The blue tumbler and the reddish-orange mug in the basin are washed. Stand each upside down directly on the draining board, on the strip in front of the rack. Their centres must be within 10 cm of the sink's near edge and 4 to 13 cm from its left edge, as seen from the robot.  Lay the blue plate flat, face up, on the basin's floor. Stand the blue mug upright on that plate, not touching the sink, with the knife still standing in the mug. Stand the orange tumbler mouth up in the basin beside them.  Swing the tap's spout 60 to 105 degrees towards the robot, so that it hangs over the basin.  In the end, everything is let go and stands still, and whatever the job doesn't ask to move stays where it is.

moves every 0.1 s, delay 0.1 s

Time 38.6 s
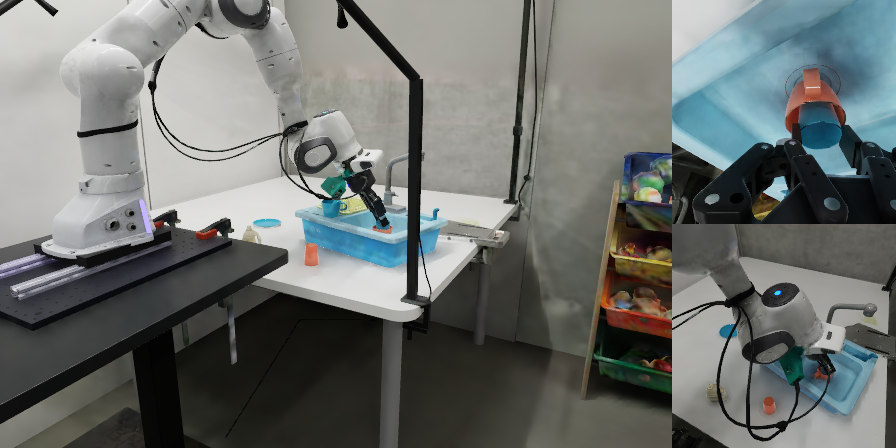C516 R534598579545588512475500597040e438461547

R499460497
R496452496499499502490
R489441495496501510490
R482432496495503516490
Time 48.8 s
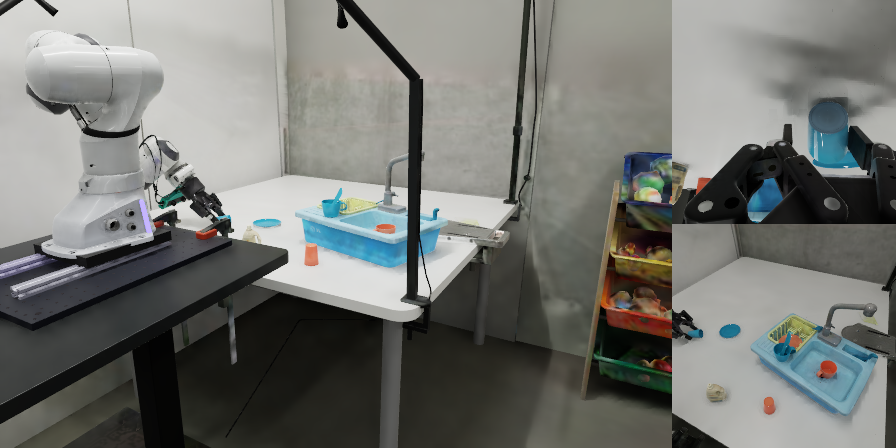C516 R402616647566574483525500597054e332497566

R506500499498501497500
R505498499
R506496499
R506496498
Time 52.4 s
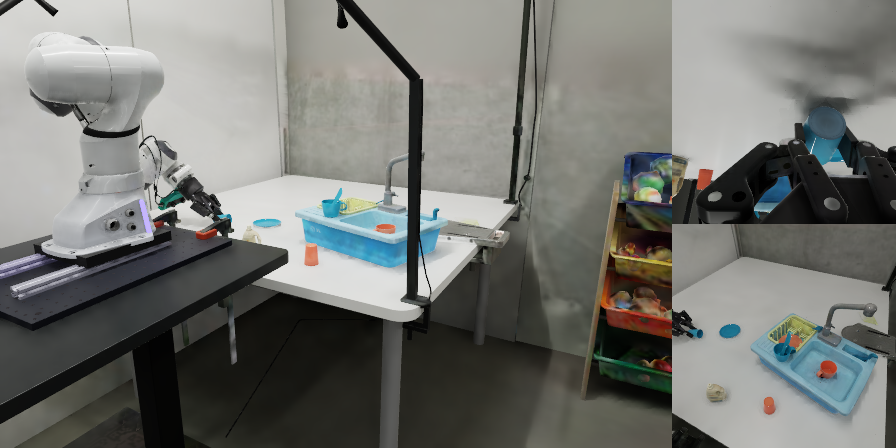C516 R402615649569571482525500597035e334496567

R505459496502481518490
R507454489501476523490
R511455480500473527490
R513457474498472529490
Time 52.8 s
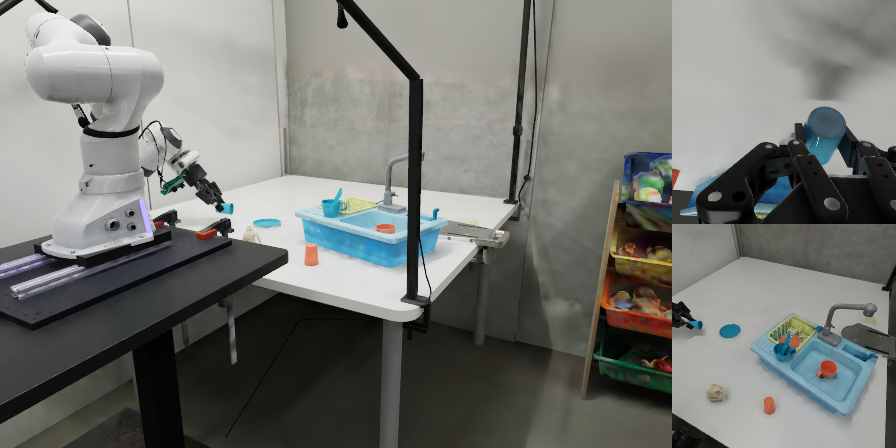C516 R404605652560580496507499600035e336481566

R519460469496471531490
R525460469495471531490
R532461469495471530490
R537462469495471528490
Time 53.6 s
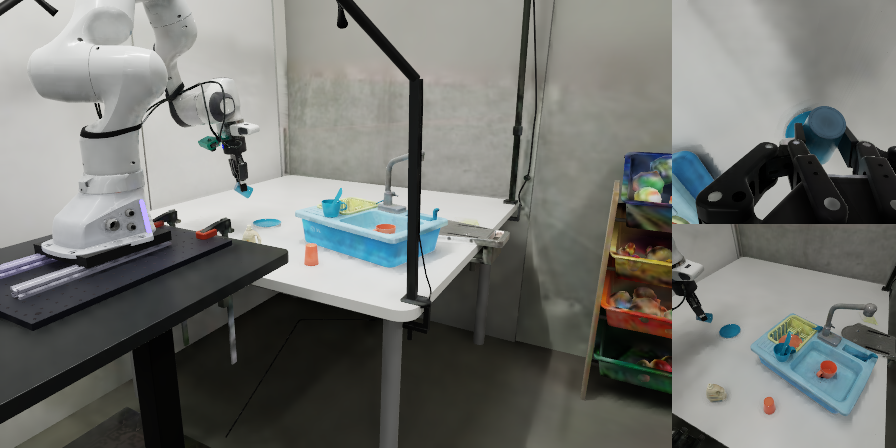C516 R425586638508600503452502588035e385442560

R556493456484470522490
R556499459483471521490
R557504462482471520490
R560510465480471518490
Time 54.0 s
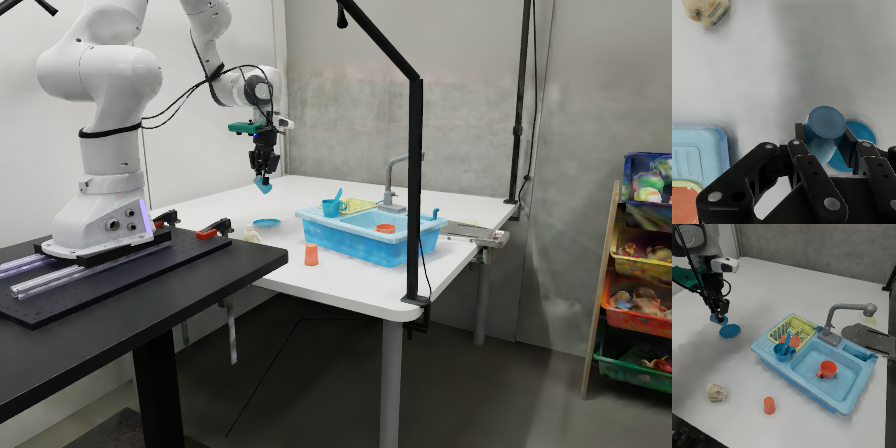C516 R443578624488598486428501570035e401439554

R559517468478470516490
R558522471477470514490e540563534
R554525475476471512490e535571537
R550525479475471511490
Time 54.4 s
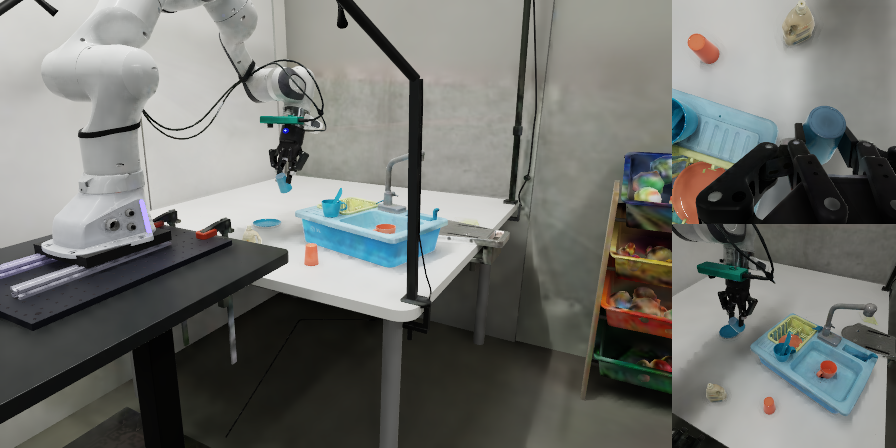C516 R461575612482590461411502545035e412448558

R543525483474472510490
R538525487474471508490
R530525491476474506490
R525525494477475505490
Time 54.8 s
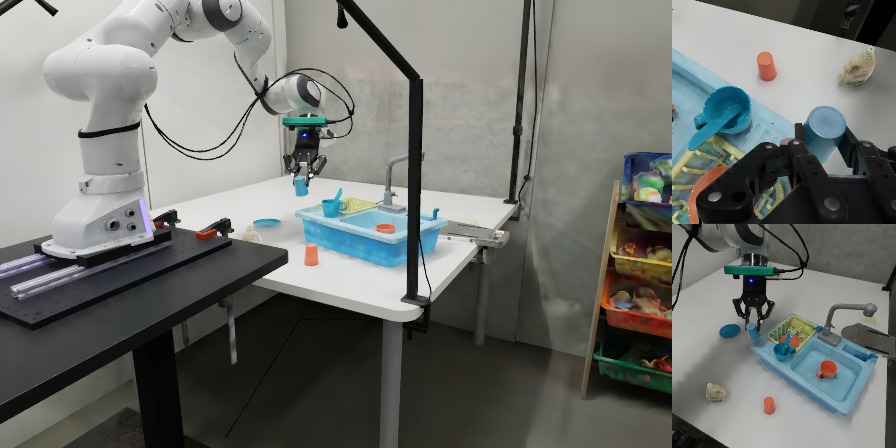C516 R475576604490576436402502518035e418464565

R518525496484483503490
R515524498490489502490
R509521499495494502490
R506516499497496502490
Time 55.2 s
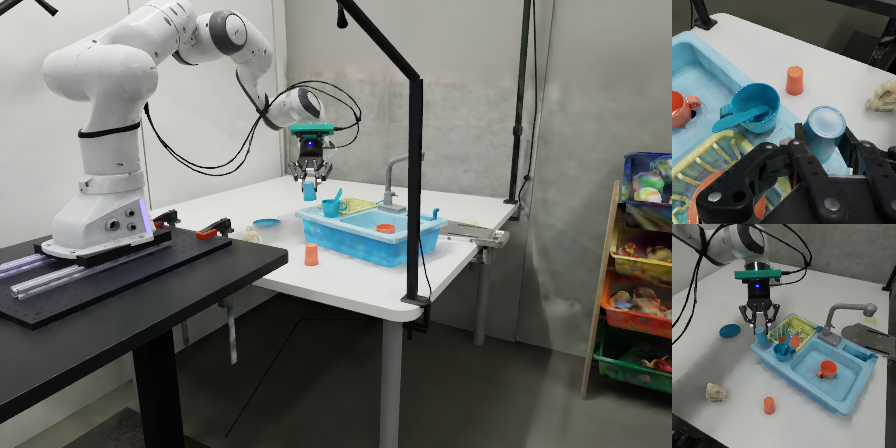C516 R480579602499566425400502503035e419475570

R502514499498497502490
R499514500498497502490
R498515499498498502490
R497515498497498502490
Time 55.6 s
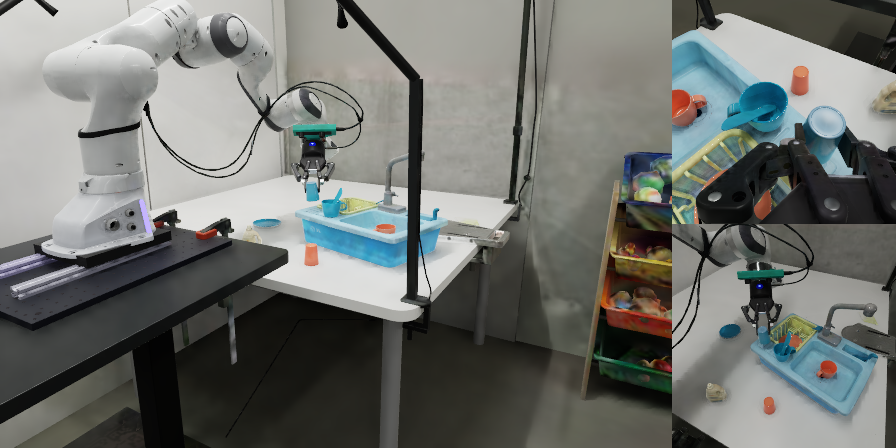C516 R482579602500565424400502502035e419477570

R497514498498498502490
R497511500
R497506502
R498502503
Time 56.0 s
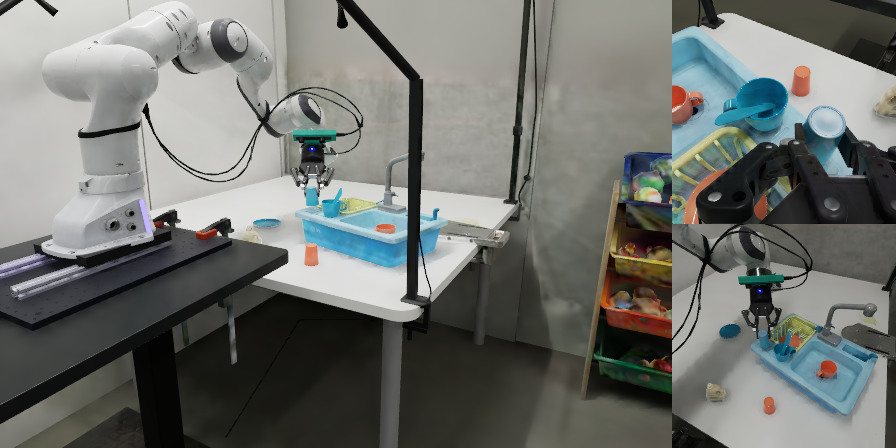C516 R482583601501563422400500499035e419480571

R499499503
R500498501
hold
R499499498
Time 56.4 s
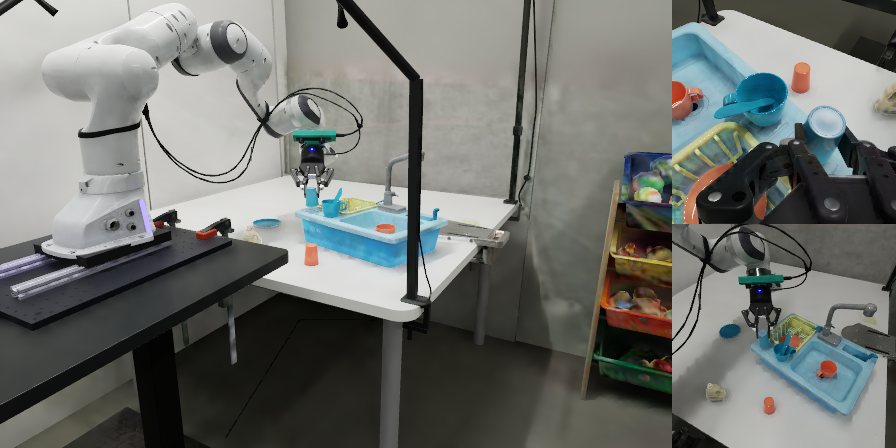C516 R482583602501564423400500499035e419481572

R498500498
R498500498
R498500498
R498500498
R498500498
R498500498
R499499499
hold
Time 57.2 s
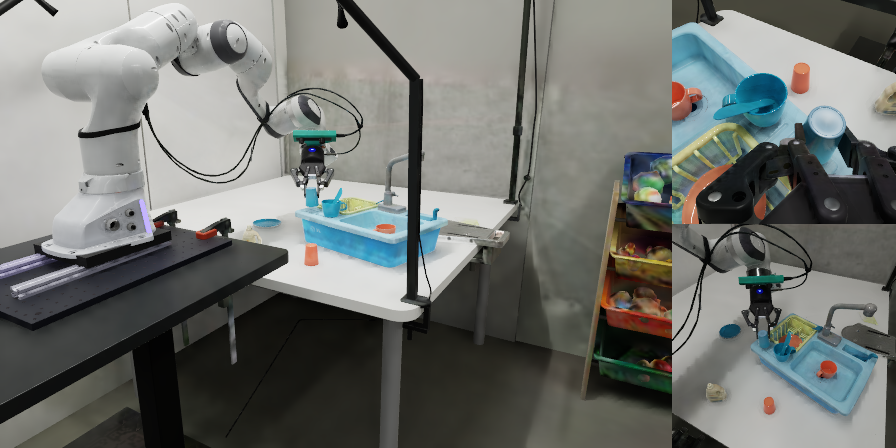C516 R482583602500564423400500500035e419481572

hold
hold
hold
hold
hold
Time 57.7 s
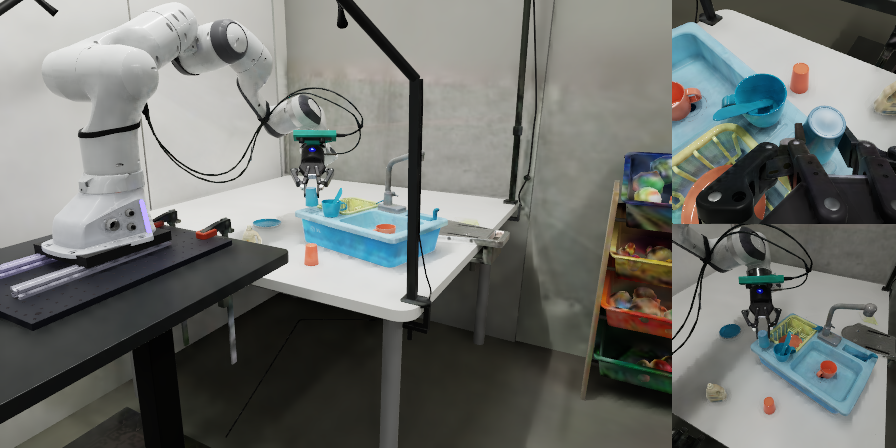C516 R482583602500564423400500500035e419481571

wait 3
R500504500
R500508500
R500511501
R501514501
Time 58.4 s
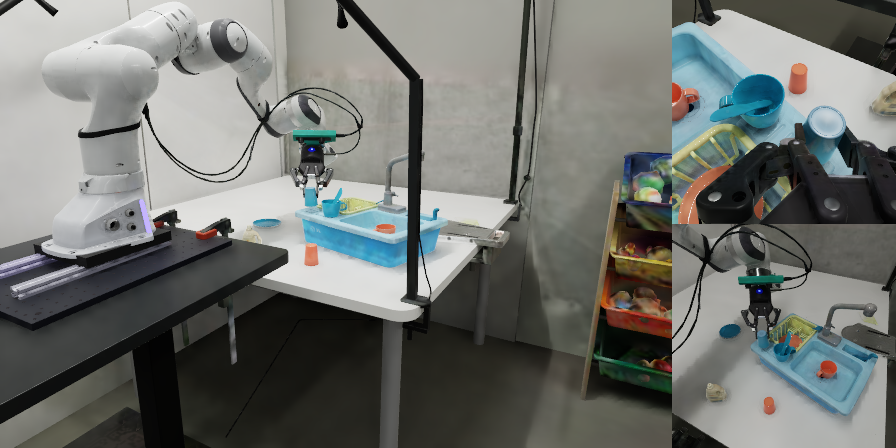C516 R481583601499564423400499500035e419480571

R502515502
R503517503502500498490
R504515503
R504513503
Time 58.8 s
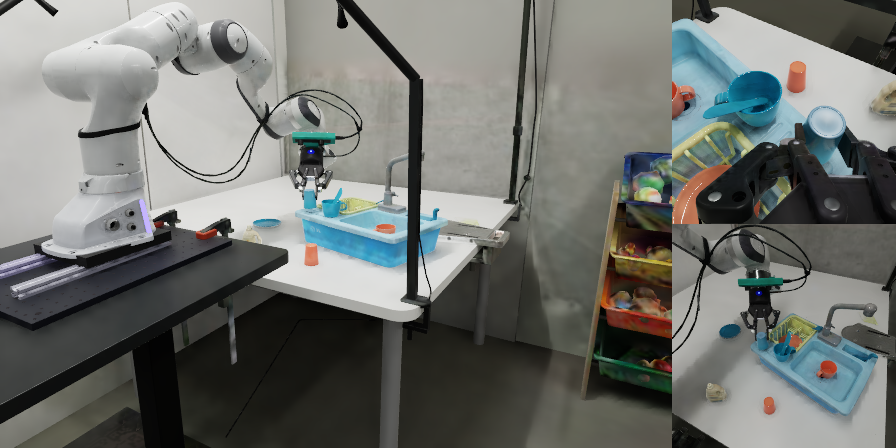C516 R480585601499564423400498500035e419481571

R504510503
R503509503
R503509503
R503509503
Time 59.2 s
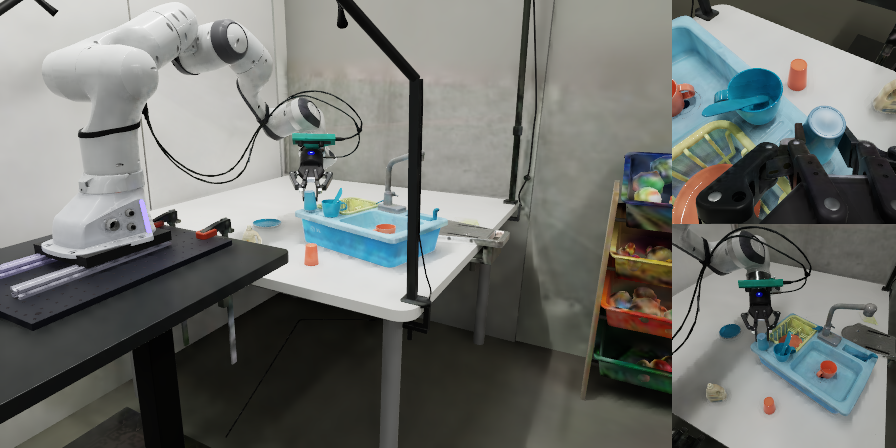C516 R481586601499565424400499500035e419481571

R503508503500500499520
R502506502500500499520
R502496503500500500520
R503485503500500500512
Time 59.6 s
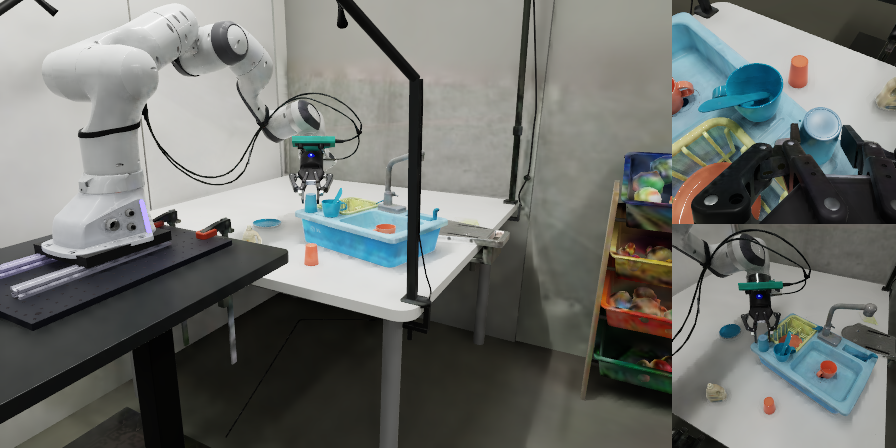C516 R481588601500565424400500500047e419481571

R502471503502501500500
R501459501503503500500
R502456497510510500500
R502458493516517500500
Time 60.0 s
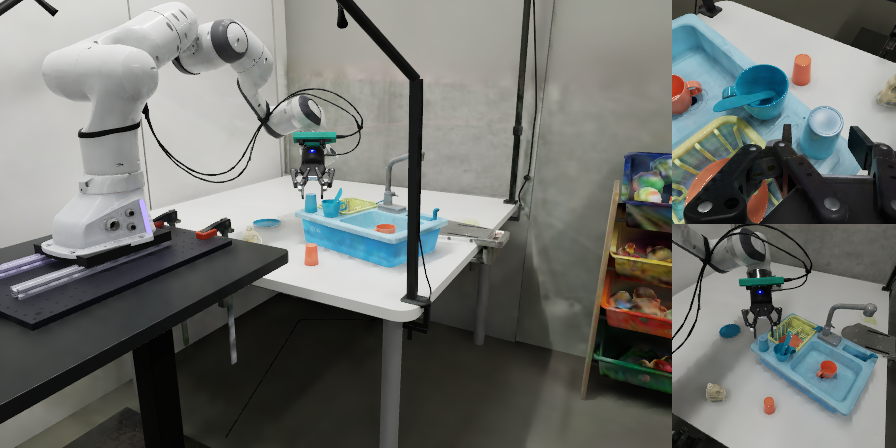C516 R482584604500567426400501501055e420479570

R510463486522522499508
R517468480524524498508
R527473472525525496516
R533477467525525494509
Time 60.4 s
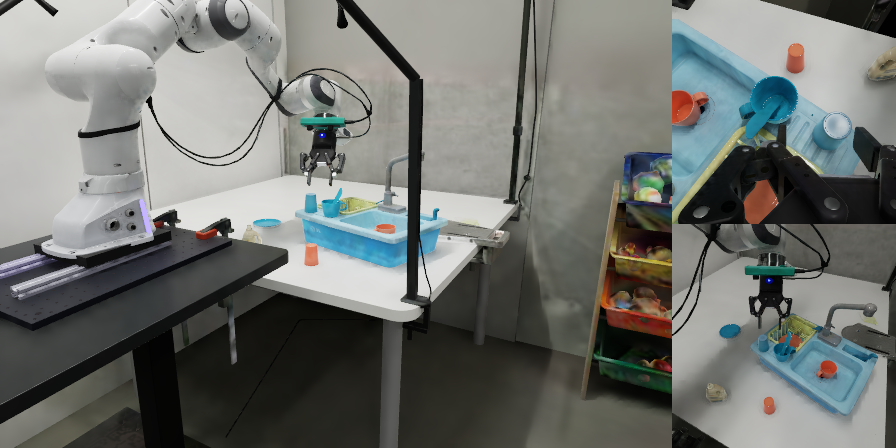C516 R489575603489582443402502522064e423466563

R539484463525524492510
R543489462524524491500
R545496461522523490500
R547501462521523489500
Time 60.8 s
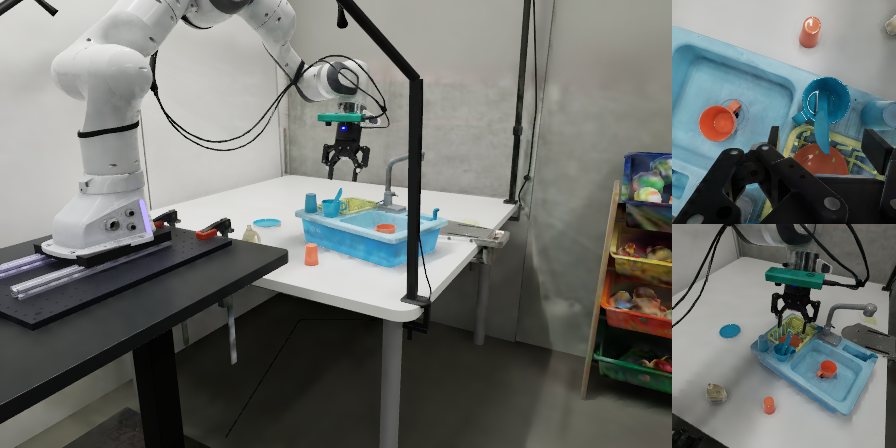C516 R506572595486595471412501547076e429454551

R546509465521523487500
R545516468520523485500
R536524473519523483500
R529530477517523483500
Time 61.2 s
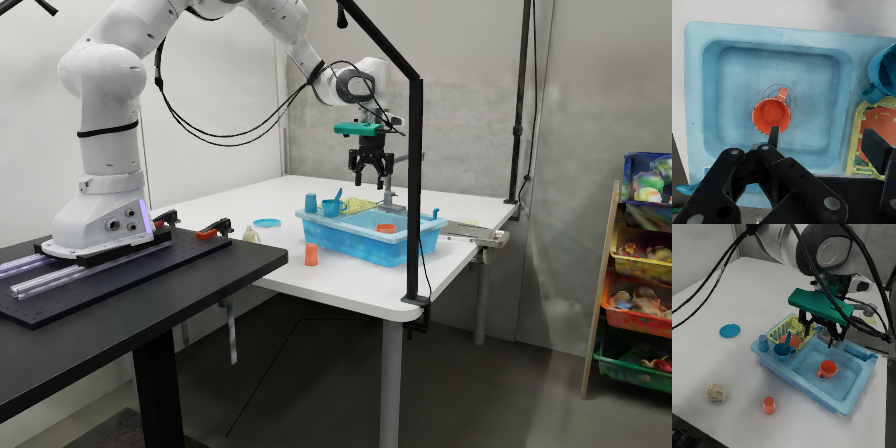C516 R525576585497600496426501568075e434451543

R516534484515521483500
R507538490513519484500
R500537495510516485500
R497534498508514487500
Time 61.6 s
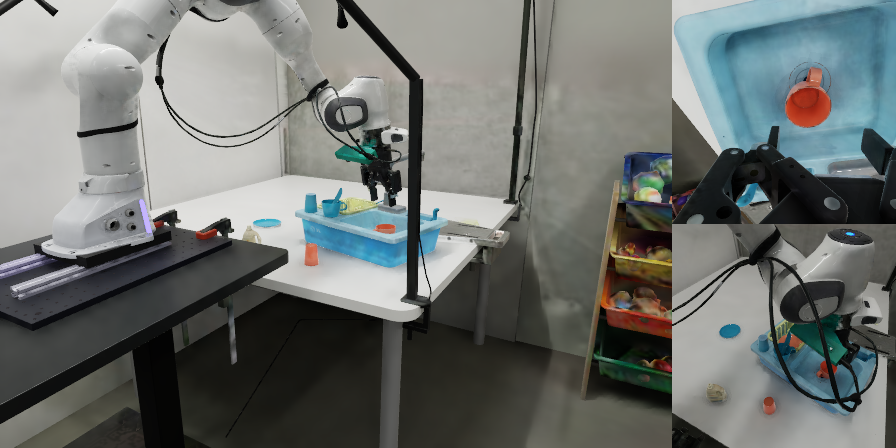C516 R534587579516598511445500583075e437453541

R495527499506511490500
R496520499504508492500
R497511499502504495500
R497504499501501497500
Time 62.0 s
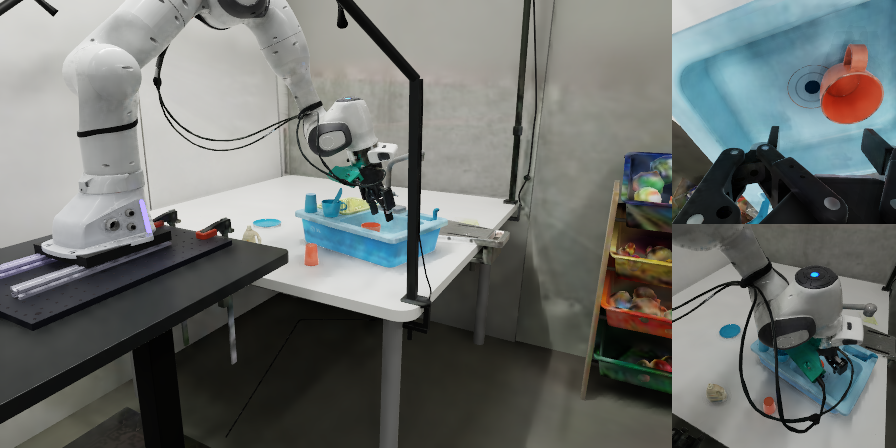C516 R533596579529595514456500590075e439457542

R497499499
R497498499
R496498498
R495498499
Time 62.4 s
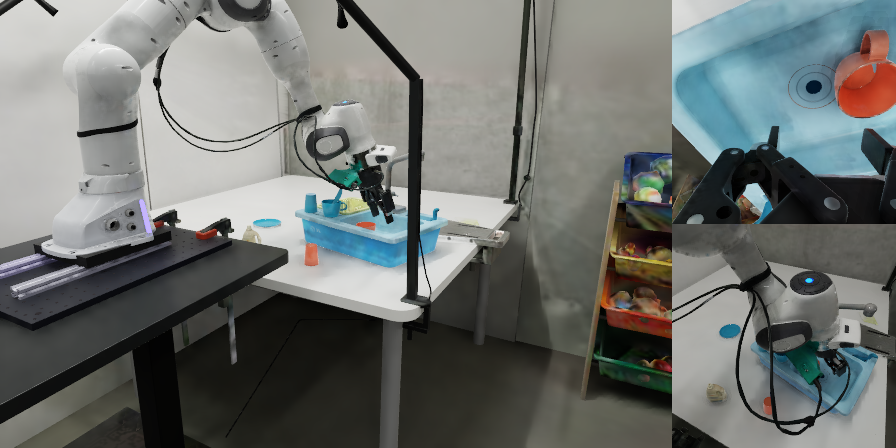C516 R534597579531594514458500591075e440458542

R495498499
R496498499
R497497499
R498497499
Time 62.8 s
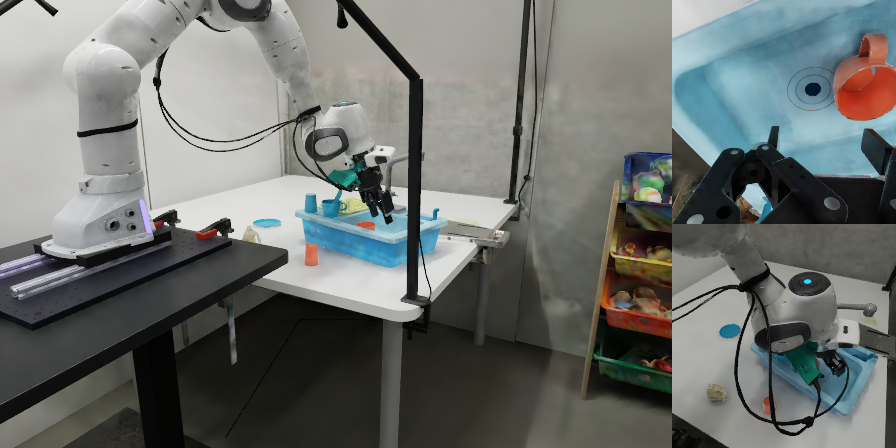C516 R533597579531594514457500590075e440458542

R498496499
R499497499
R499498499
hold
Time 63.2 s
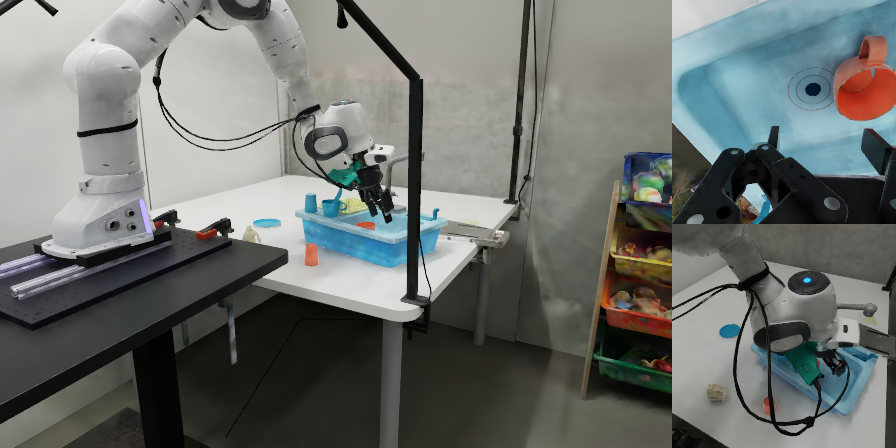C516 R533596579531594515456501590075e439457542

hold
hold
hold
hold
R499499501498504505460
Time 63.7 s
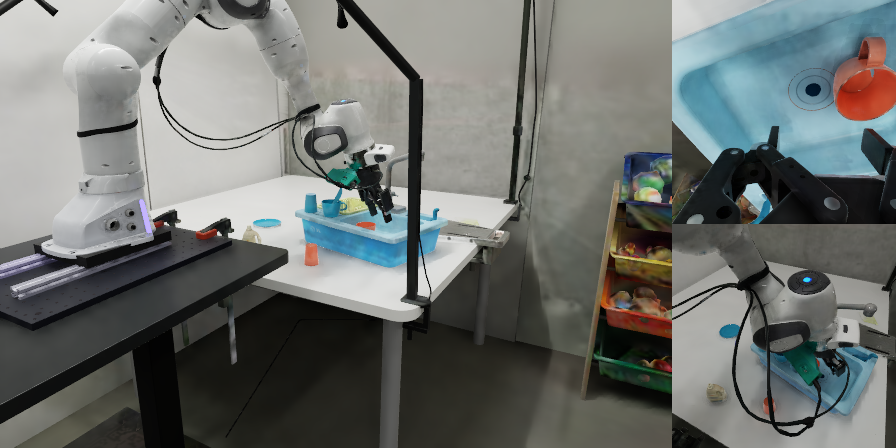C516 R533596579531594515456500590075e439457542

R498496501496507509460
R490492507494513516460
R483487515492518521460
R478488521491520522460
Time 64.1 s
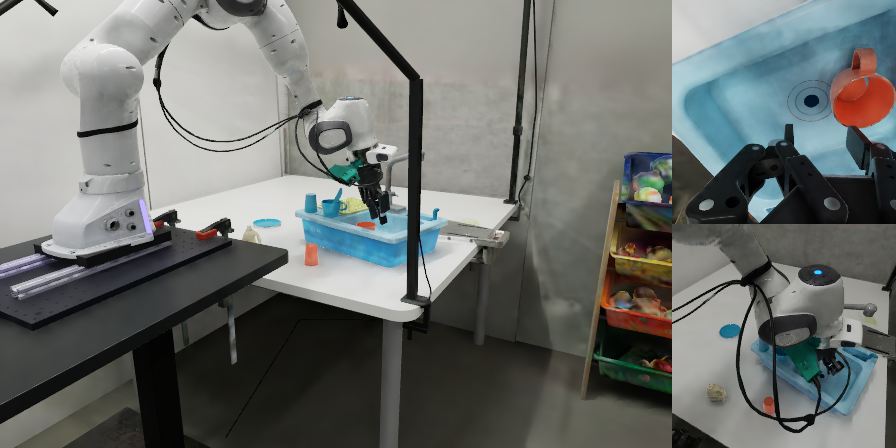C516 R530596578520597510462498593047e437456544

R478490521491519521460
R485498514492513514469
R492505506493508507479
R500516499493505502489
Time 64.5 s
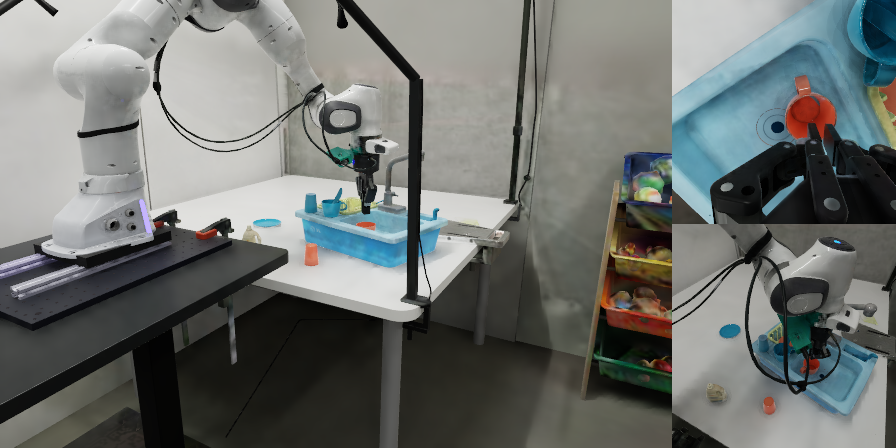C516 R521592586500600506478494597007e432456549

R504524496493503500500
R506530497494502499500
R508532499494502498500
R510533501495502498500
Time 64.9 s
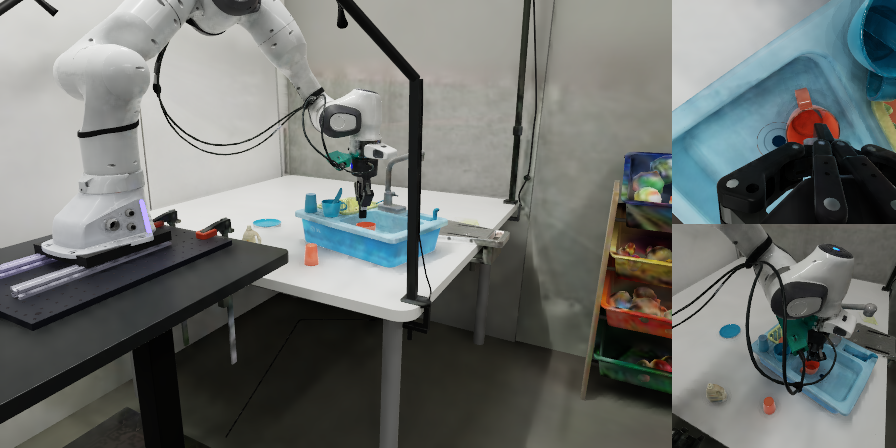C516 R519596585497600504480496598001e433458550

R511533503496502497500
R512531504497501497500
R512528504498502497500
R513521504498502497500
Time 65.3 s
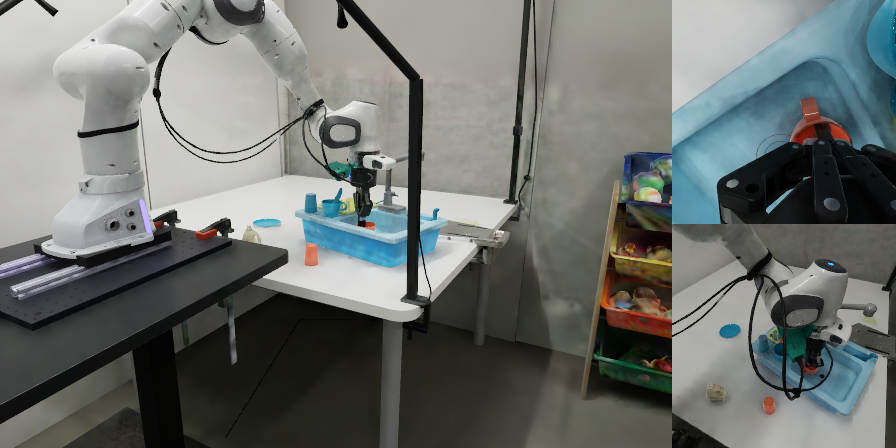C516 R518604584497600501479498598001e435463552

R513514504499502497500
R516509501499502498500
R519507499499502498500
R522507496499502498500
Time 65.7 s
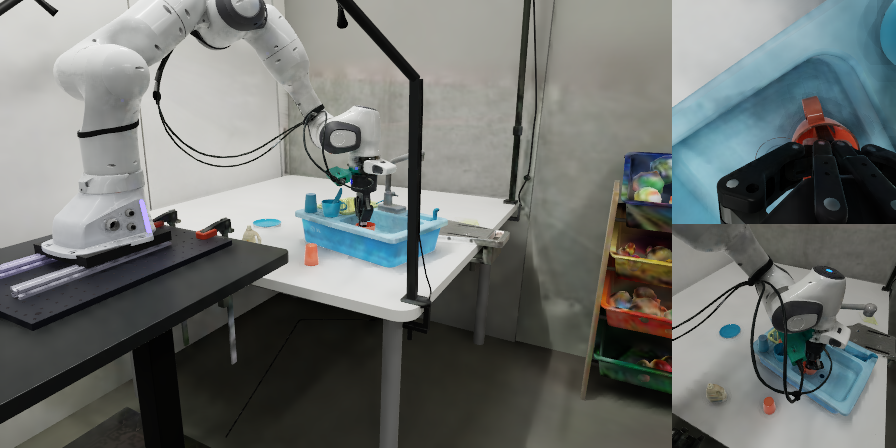C516 R519606584498600501479499598001e436465553

R523507494
R523508494
R523508494
R522508494
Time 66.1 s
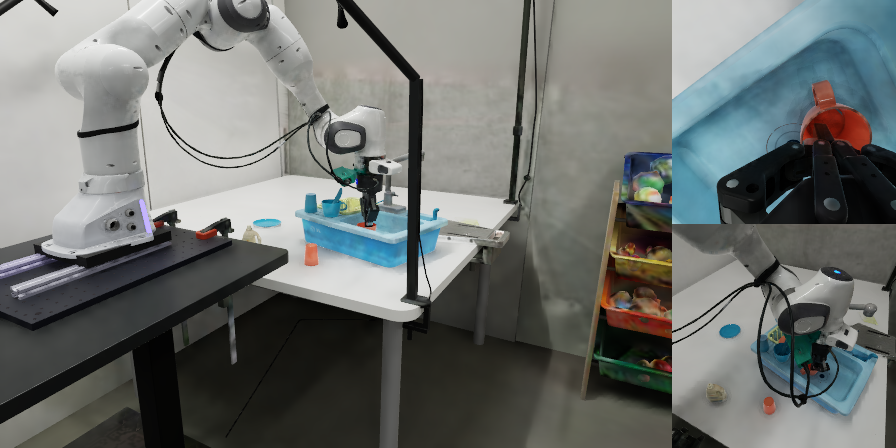C516 R524606582499600502481498598001e437466551

R522508493
R521508493
R521508492
R521508492
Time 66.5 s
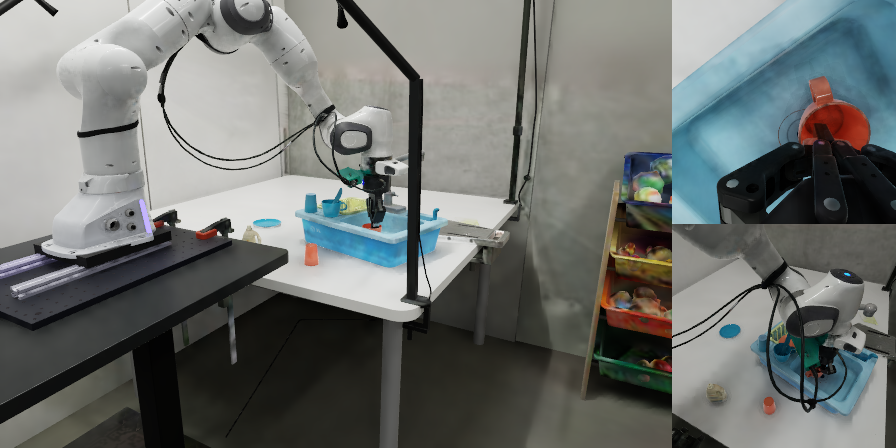C516 R528606579499600502481498598001e440468550

R520508493
R516508495
R512508498497499500500
R504507502497499500500
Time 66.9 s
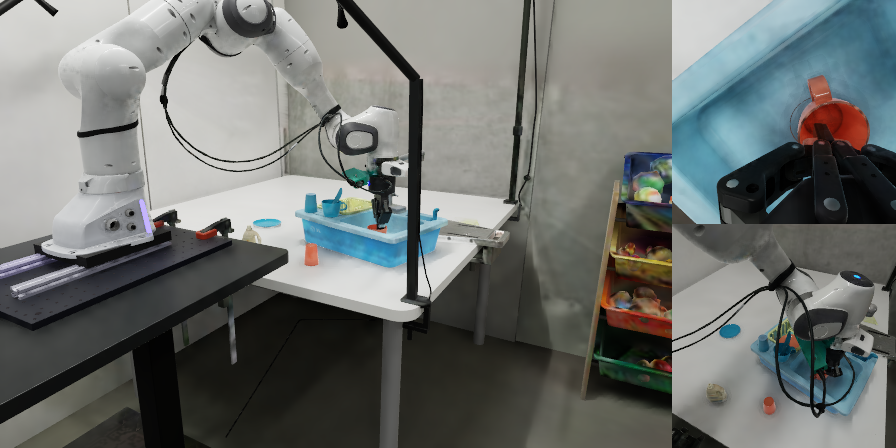C516 R531606577499600503482497598001e441469549

R498505506497499500500
R498495506497499500500
R499485504497499500500
R500473502497500499500
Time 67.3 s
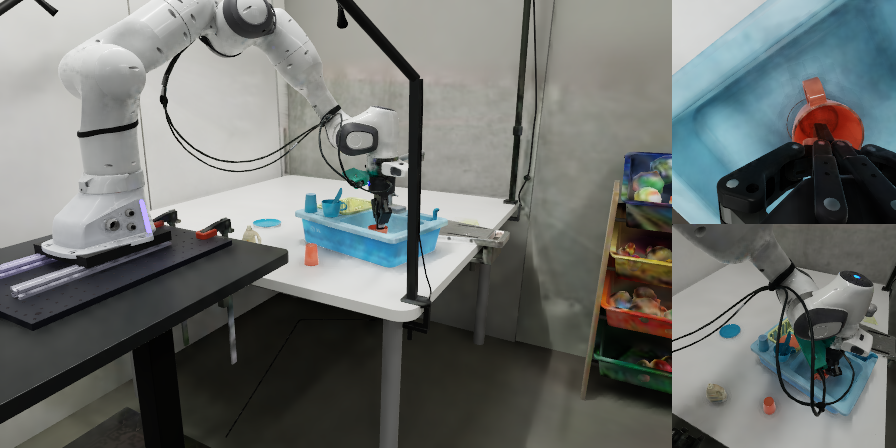C516 R531606578499600503481497598001e441469549

R500464500496500500500
R499464497497498495500
R498469495497496490500
R497483494500492481540
